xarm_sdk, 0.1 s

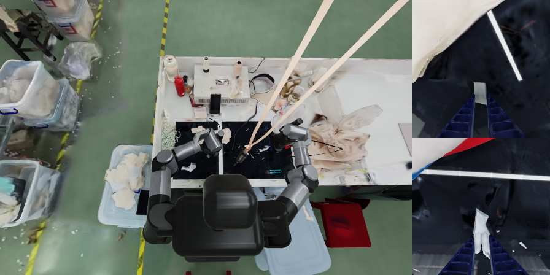R 415 -389 17, -1 18 -98, -100 -7 0, 21. L 372 13 13, 0 0 -100, -49 -87 0, 18. Camera 65 49 1215, 34 -2 -94, -1 -100 1
right.set_servo_cartesian([415.4, -388.5, 16.6, -180.0, 10.2, -86.1])
right.set_gripper_position(169)
left.set_servo_cartesian([372.1, 12.6, 12.7, -179.9, 0.1, -29.1])
left.set_gripper_position(151)

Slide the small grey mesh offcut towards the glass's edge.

right.set_servo_cartesian([402.2, -407.5, 20.3, -180.0, 10.2, -86.1])
right.set_gripper_position(114)
left.set_servo_cartesian([363.7, 7.5, 16.3, -180.0, 0.2, -26.6])
left.set_gripper_position(48)
